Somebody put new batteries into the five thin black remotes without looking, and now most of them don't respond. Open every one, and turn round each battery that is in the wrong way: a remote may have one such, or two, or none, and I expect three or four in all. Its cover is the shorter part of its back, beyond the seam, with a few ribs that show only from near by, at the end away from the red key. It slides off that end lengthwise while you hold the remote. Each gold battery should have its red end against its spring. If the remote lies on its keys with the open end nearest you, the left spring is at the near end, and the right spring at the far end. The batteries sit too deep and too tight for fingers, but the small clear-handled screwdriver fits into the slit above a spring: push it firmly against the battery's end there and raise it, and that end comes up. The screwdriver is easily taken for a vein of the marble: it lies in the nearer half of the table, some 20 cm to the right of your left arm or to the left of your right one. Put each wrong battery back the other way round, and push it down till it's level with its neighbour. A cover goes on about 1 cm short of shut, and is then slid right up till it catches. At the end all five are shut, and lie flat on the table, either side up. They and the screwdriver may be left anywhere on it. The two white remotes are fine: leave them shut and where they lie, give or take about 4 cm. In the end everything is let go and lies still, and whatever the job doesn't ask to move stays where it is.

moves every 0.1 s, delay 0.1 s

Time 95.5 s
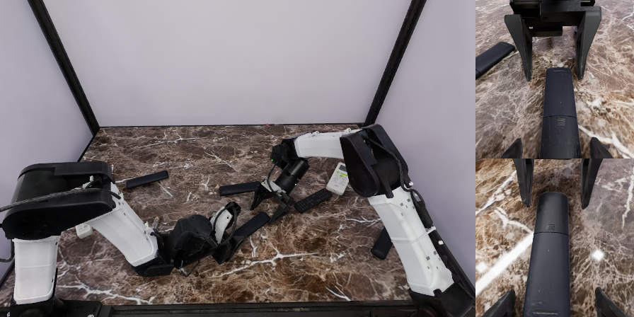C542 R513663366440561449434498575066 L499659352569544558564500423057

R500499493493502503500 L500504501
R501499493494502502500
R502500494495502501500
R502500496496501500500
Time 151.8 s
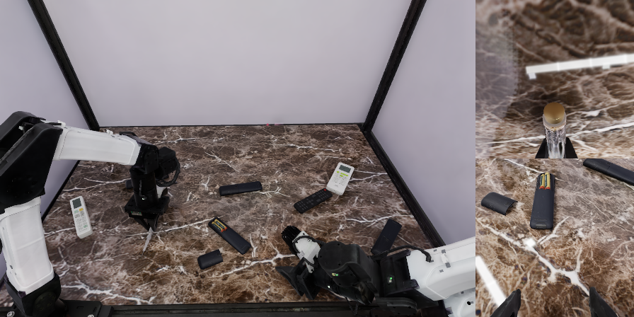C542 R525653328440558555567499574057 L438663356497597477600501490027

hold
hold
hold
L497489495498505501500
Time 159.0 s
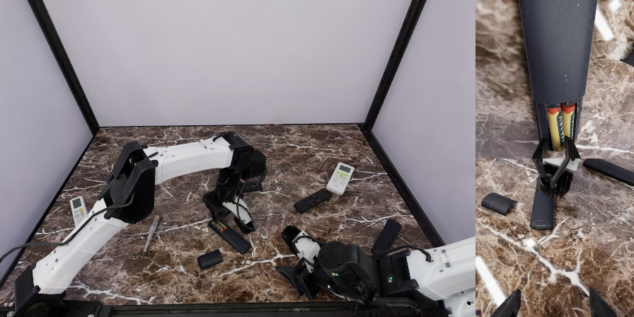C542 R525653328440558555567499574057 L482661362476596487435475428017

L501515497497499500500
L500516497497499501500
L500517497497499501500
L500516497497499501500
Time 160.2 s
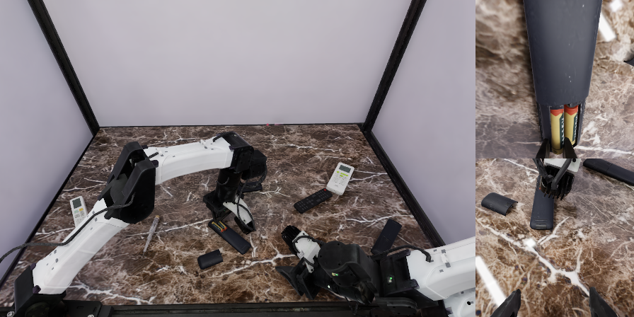C542 R525653328440558555567499574057 L482661362476596487435475428012

L500501499500500500495
L500501499
hold
L500501499500500500495
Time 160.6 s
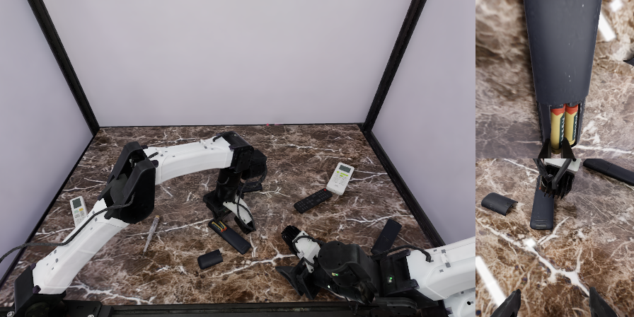C542 R525653328440558555567499574057 L482661362476596487435475428009

L500501500500500500508
hold
hold
hold
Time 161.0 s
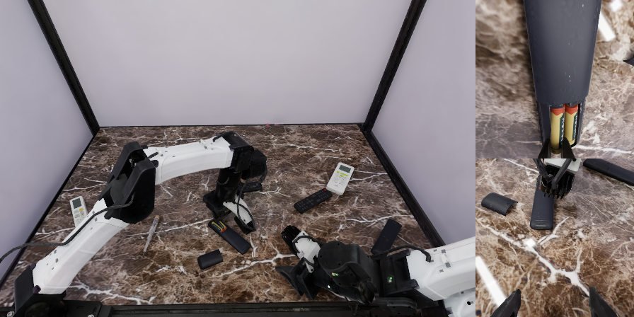C542 R525653328440558555567499574057 L482661362476596487435475428009

L499497499
L499492499
L498487499500500499500
L498483499
L499479499503495498500
L499475500505489498500
L500473500510474499500
L501473501514461500500
L499478498517450502500
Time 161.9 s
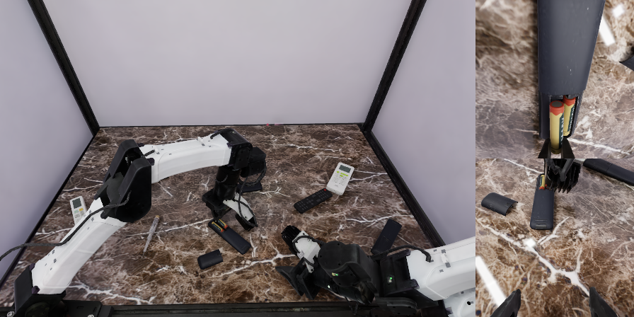C542 R525653328440558555567499574057 L482657362478597489448479417009

L499482495519443502500
L500485494521439502500
L503485495522437501500
L506486497523435499500
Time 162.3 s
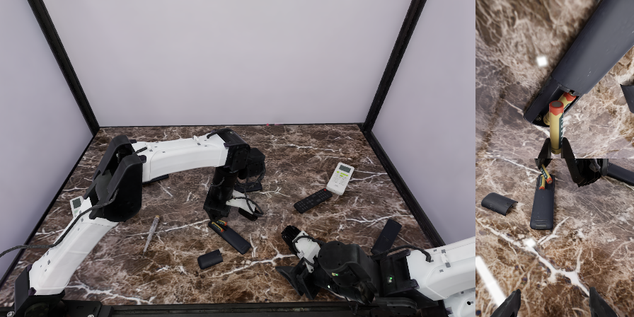C542 R525653328440558555567499574057 L481655358477597492499492400009

L507488497523434498500
L507489498523434498500
L509489499524434497500
L510490500524434496500
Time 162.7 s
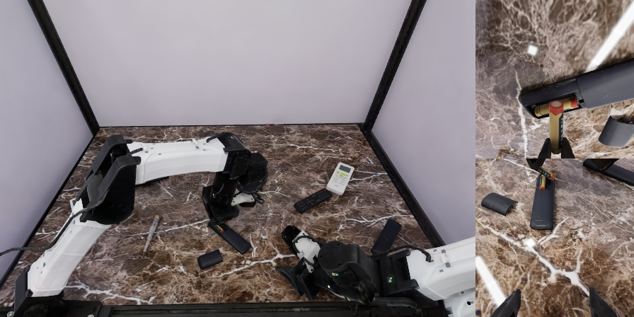C542 R525653328440558555567499574057 L482655355477597497555510417009

L509490500524434495500
L510490502524434494500
L511490504524434493500
L512491506524434491500
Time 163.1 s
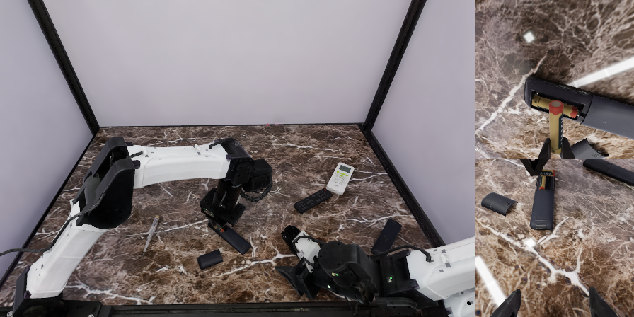C542 R525653328440558555567499574057 L484656354478597502591522465009

L512492506524434491500
L512492508523434490500
L513492510524434489500
L513494512522440489500
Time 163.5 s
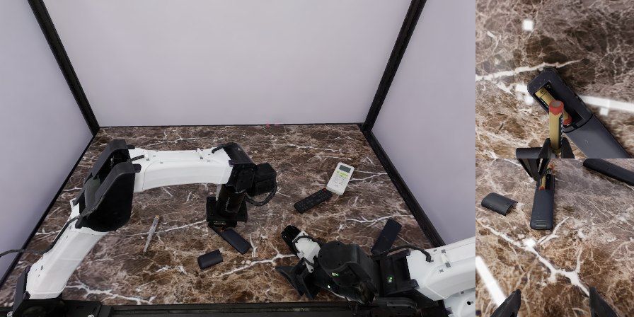C542 R525653328440558555567499574057 L487657354480598508595518527009

L513496513521445489500
L510500511516459491500
L506504509512471494500
L503504507508483497500
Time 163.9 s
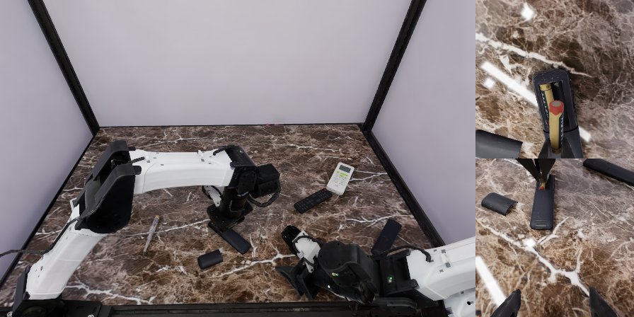C542 R525653328440558555567499574057 L490657355483598513575505566009

L501502506506490499500
L501500506505495499500
L500500505504498500500
L500500505504499500500
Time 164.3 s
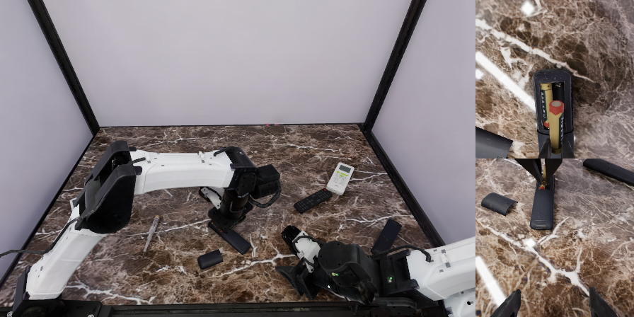C542 R525653328440558555567499574057 L490658356483598513570502572009

L500499505504499501500
L500499504503499500500
L500499503
L500499502
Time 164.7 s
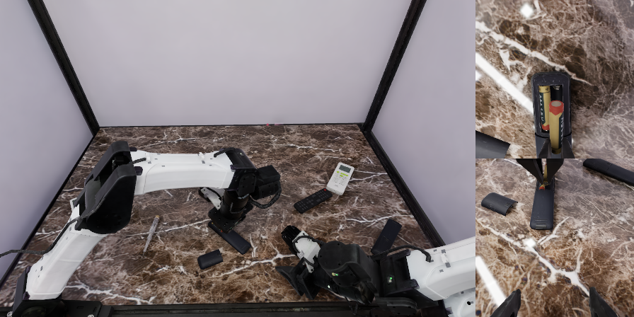C542 R525653328440558555567499574057 L490658357483597516569501572009

hold
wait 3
L498500502501501502500
L496500504502501503500
L496503504502501503500
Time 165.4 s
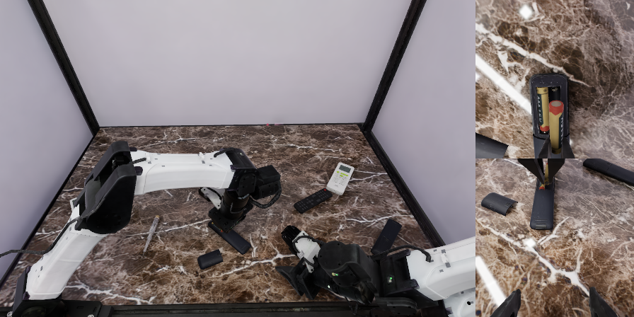C542 R525653328440558555567499574057 L490658357482597517569500572009

L497505502
L497507501
L498509500499500503500
L499508499
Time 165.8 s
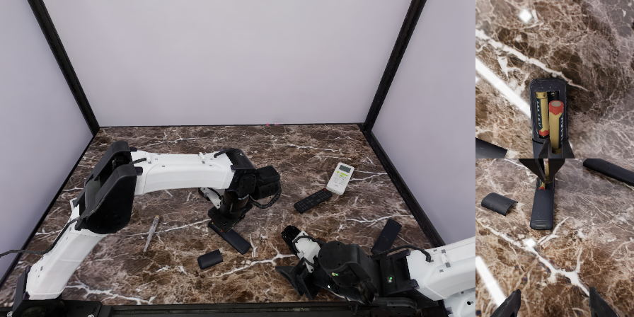C542 R525653328440558555567499574057 L489658358481596519569500572009

L500507499499500501500
L501507499
L501507499
L500507499
L500507499
L500507499
L500507499
L500507499
L500504499
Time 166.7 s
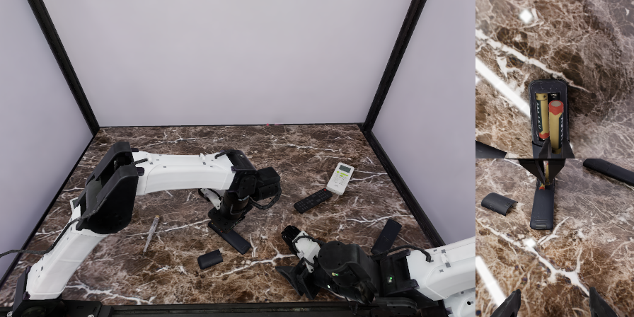C542 R525653328440558555567499574057 L489659358480596518569501572009

L501501499
hold
L501499499
L501499500
L501499500
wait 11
L501498500499500500514
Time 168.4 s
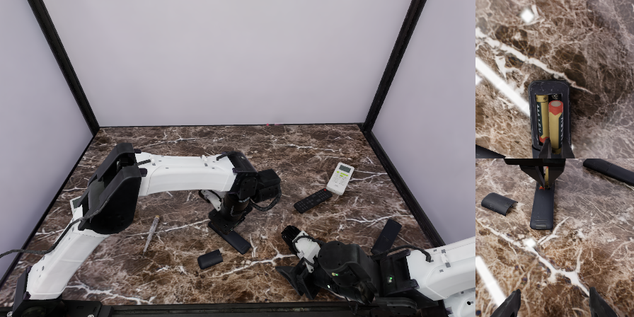C542 R525653328440558555567499574057 L489660358480596518569501572009

L501498500
L501498500
L499499500500500501495
L497497499500501501495
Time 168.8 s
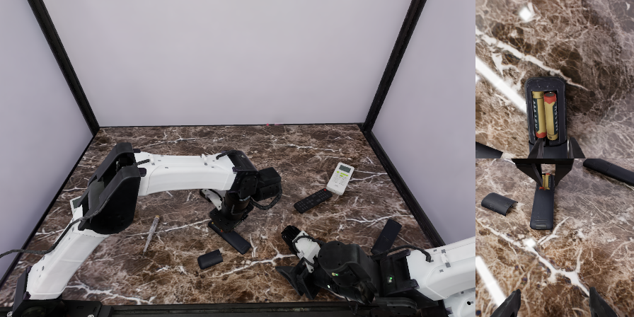C542 R525653328440558555567499574057 L490659358481597518569500572021

L496494499500501501495
L496490500499500499495
L494486501498500497500
L491487505495500493500
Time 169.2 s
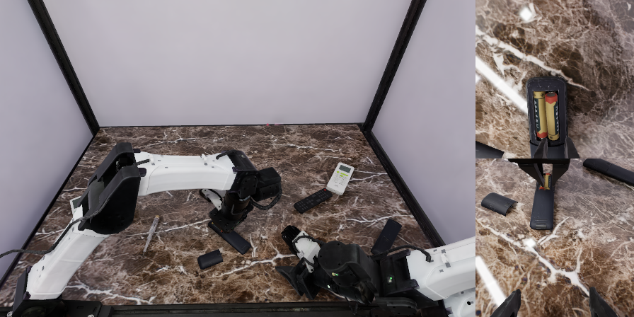C542 R525653328440558555567499574057 L490659357481597517569501573014

L488487508492500490500
L487488512492500488500
L494488513495500489500
L498490509495502490500
